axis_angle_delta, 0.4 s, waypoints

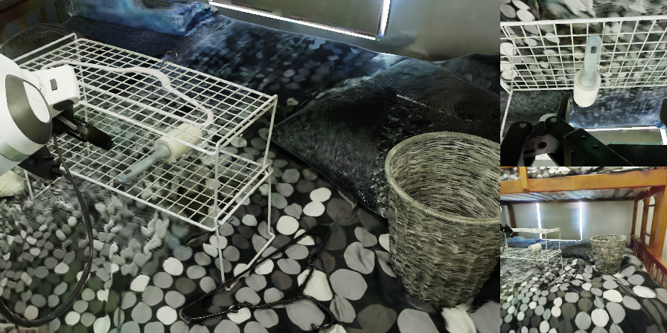R 287 455 324, 48 41 -78, -60 80 4, 88. Camera 263 -499 968, 27 74 -62, 94 -34 0

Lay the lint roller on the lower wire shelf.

position: -0.2 -1.4 -0.5; rotation: -1.00 0.00 -0.01 2.3; gripper: 8.8
